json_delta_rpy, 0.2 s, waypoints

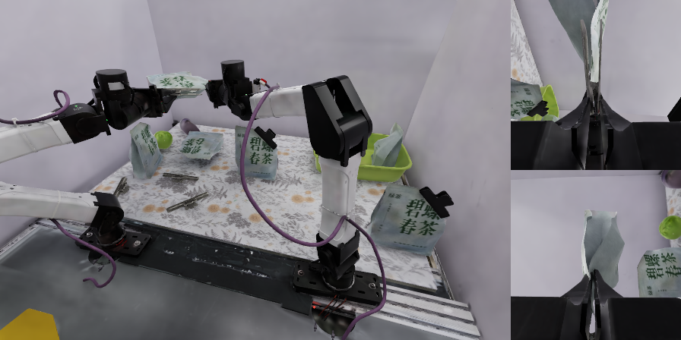R 376 118 346, 84 53 -6, -5 -3 -100, 0. L 264 193 352, 100 4 -5, 5 3 100, 12. Camera -365 -186 576, 80 17 -57, 20 -98 -1

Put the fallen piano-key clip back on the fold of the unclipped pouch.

{"right": {"position": {"x": -1.8, "y": 1.3, "z": 0.6}, "rotation": {"roll": 0.0, "pitch": 0.0, "yaw": 0.5}}, "left": {"position": {"x": -0.2, "y": 0.2, "z": -0.2}, "rotation": {"roll": 0.0, "pitch": 0.1, "yaw": -0.1}, "grip": 0.00}}
